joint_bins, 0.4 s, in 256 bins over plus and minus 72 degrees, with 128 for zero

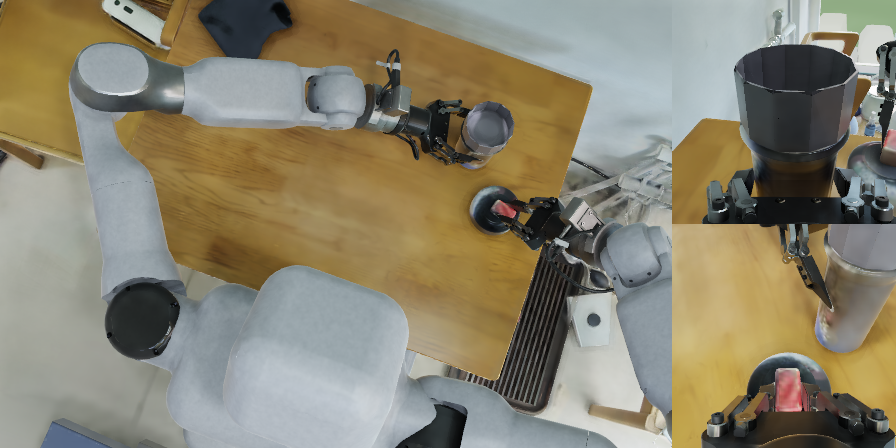R joints -80 -19 25 112 60 -6 -43, 379 -243 813, 17 59 -79, 96 -28 0, 23. L joints 153 57 -102 -99 -79 8 10, 481 -165 832, 18 -86 -47, -98 -21 0, 69. Camera 61 -43 2171, 14 5 -99, 34 -94 0

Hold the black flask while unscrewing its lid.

129 128 127 128 128 128 129 154 128 128 128 128 128 128 128 254
